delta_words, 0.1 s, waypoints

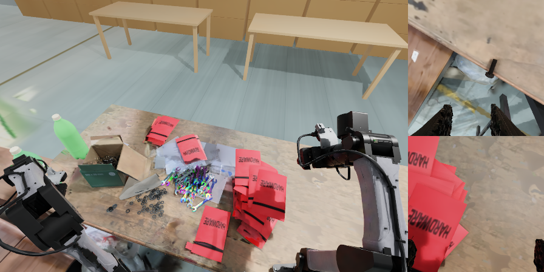R 375 544 415, -4 87 49, 100 1 6, 94. L -571 739 356, -14 99 4, 97 13 21, 33. Camera 867, 0 71 70, 100 0 0

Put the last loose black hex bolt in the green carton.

R right 0 tipaway 0 L right 10 down 47 away 4 tipnear 1 cw 10 tipright 3 open 1
